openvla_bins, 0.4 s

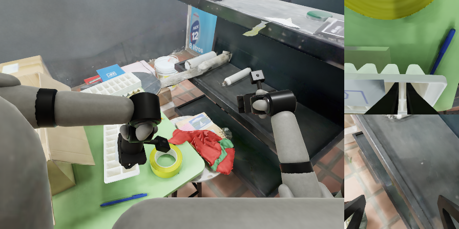R 321 -53 684, 15 -9 98, 98 -15 -16, 89. L -135 154 520, -28 75 61, 30 67 -68, 9. Base. Camera 561, -1 -69 -72

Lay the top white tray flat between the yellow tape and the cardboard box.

128 128 128 128 128 128 252 129 154 156 129 129 127 0 128 128 128
